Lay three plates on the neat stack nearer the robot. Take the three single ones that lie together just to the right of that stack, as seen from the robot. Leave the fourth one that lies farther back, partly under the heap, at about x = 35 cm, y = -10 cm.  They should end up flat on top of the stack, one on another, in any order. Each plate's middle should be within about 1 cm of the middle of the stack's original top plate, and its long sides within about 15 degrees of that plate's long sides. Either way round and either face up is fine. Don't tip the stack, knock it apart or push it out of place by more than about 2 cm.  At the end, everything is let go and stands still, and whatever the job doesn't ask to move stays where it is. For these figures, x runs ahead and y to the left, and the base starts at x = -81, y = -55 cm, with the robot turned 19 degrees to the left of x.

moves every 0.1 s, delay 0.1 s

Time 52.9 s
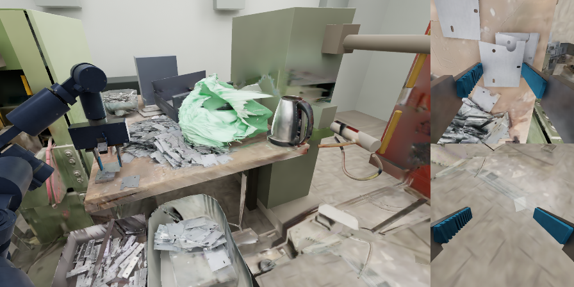C528 R669730293543568560582498443092e596640203 L407603400500600499405500470057e371560354 E534528

hold
hold
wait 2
L496500496
L493500493500499500500
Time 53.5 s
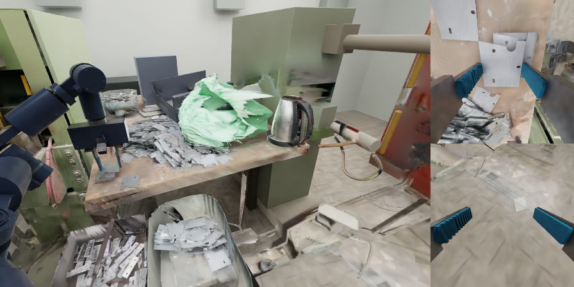C528 R669730293543568560582498442092e596640203 L406603400500600499404500471057e370560354 E534528

L493500493
L496500496
L496502497
L496503496500499500500
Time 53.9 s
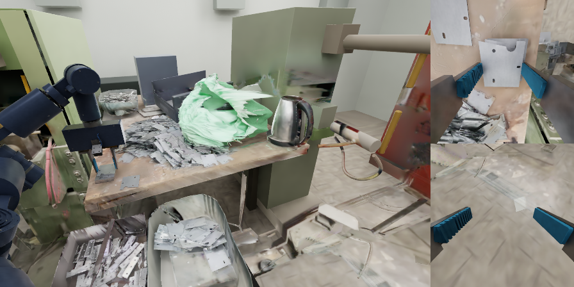C528 R669730293543568560582498442092e596640203 L404604397500600499405500470057e367559351 E534528

L496503496
L497503498
L498504499
L499502499500500500514e497494497
